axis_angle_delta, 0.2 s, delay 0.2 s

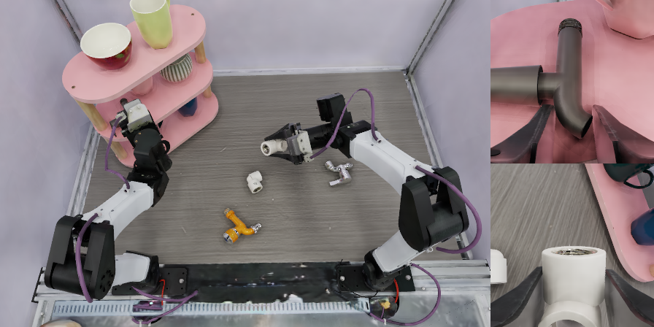R 308 -32 194, -10 96 -26, 73 25 64, 37. L 387 337 214, 86 52 -2, 52 -86 1, 24. Camera -159 18 955, 48 2 -88, -1 -100 -3

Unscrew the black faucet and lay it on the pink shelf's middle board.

right position: -0.4 -0.7 1.8; rotation: 0.33 0.48 -0.81 6.6; gripper: 0.0
left position: -1.3 -0.8 0.2; gripper: 3.9
